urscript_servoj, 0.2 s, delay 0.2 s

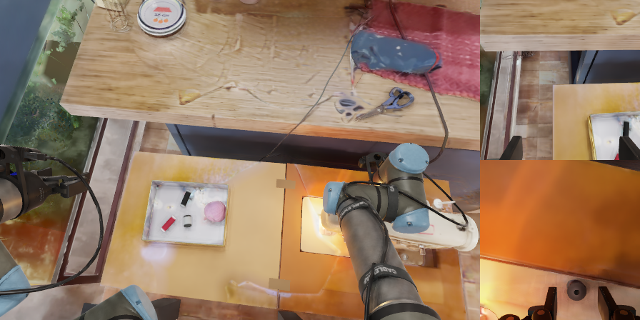R joints -91 -106 -119 -53 89 -13, 458 -448 29, -11 -2 -99, 21 -98 0, 40. L joints -53 -50 -125 -70 72 34, 384 320 350, 54 -2 -84, -3 -100 0, 87. Camera 220 -114 985, 34 8 -94, 10 -99 -4
servoj([-1.5811, -1.8463, -2.0732, -0.9261, 1.5573, -0.2272]) # right
rq_move(137) # right
servoj([-0.9205, -0.8640, -2.1799, -1.2203, 1.2518, 0.5988]) # left
rq_move(1) # left

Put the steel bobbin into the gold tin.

servoj([-1.5811, -1.8721, -2.0846, -0.8959, 1.5567, -0.2271]) # right
rq_move(255) # right
rq_move(0) # left
